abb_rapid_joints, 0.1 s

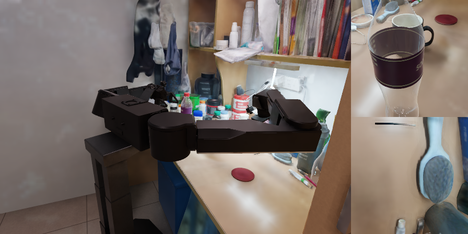R joints -92 43 84 -82 -74 35 89, 642 -248 149, 29 -12 -95, 91 -26 31, 99. L joints 64 -66 -61 72 88 -77 -25, 540 298 181, 15 -95 -27, -99 -16 0, 99. Torso joints 160. Base. Camera -249 -631 540, 62 70 -34, 75 -66 0
T_ROB_R: MoveAbsJ [-91.8,42.7,83.9,-82.4,-73.6,34.8,88.8], vmax, fine, tool0;
T_ROB_R: g_MoveTo 99.2;
T_ROB_L: MoveAbsJ [64.2,-65.9,-60.5,72.2,88.0,-77.3,-25.3], vmax, fine, tool0;
T_ROB_L: g_MoveTo 99.3;
Set_torso [160.0];
Set_base [0.0,0.0,0.0];

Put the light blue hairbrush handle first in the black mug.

T_ROB_R: g_MoveTo 97.3;
Set_base [0.2,-0.1,0.0];
